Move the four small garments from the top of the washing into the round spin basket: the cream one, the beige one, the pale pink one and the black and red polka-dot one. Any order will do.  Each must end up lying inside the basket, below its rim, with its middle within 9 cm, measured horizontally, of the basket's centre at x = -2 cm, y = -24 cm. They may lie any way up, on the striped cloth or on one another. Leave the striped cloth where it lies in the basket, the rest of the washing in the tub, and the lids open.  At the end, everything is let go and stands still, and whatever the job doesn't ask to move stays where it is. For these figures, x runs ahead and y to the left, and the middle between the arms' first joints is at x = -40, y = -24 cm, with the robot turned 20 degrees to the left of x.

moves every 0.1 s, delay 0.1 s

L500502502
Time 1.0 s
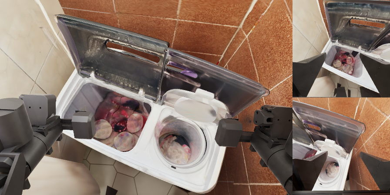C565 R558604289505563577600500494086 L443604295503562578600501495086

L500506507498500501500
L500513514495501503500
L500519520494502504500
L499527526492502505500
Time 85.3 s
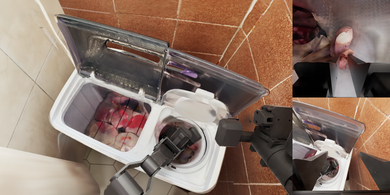C565 R558604289505563577600500494086 L547709293561573532562432538014

L500505502498497498490
L500504502499497498490
hold
hold
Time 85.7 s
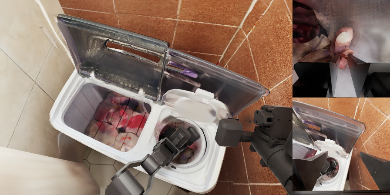C565 R558604289505563577600500494086 L547710293561572532559431542014

hold
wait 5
L499500501500500500514
L499500501500500500512
L500500501500500500511
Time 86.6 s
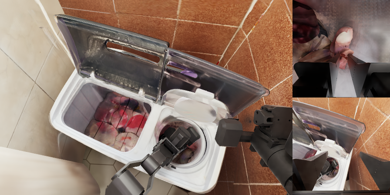C565 R558604289505563577600500494086 L547710294561572532559431542029

hold
hold
L499501500
hold
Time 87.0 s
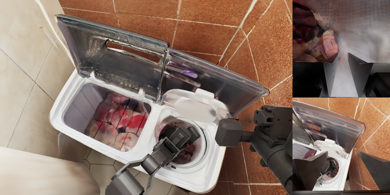C565 R558604289505563577600500494086 L547710294562572533559431542023

L500492499505505504500
L501482498509510508500
L500475497511513509500
L498473497510514507500
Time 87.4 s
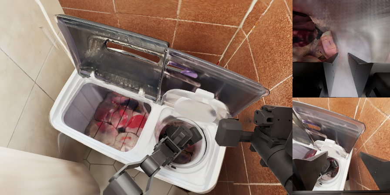C565 R558604289505563577600500494086 L547704293559574532568433528023

L494471498510512500500
L492469500509510494500
L497467499506506490500
L502464500503502490500
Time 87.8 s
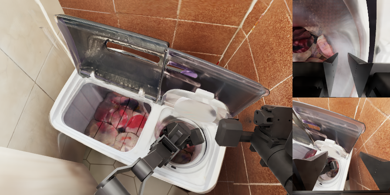C565 R558604289505563577600500494086 L545692293567567532568427510023

L504461499499499496500
L502459499497499502500
L496457497497498505505
L490459495497498506505
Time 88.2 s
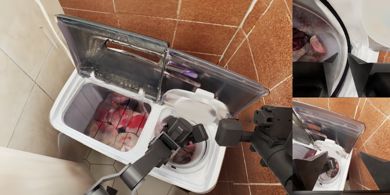C565 R558604289505563577600500494086 L546676293568567531567426513025

L484464494499500507512
L482468494502503508509
L478472494505507510518
L476475494507510511511
